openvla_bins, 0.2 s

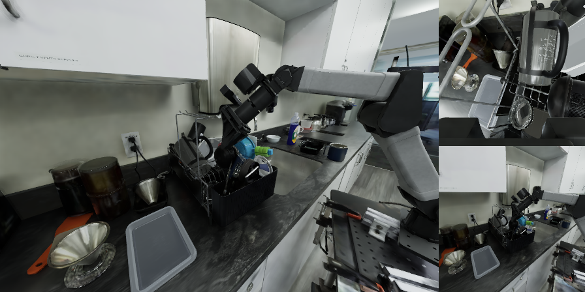R 23 0 445, -71 61 36, 51 10 85, 25. Camera 410, -1 -94 -35

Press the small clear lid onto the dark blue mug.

119 139 135 119 131 128 84
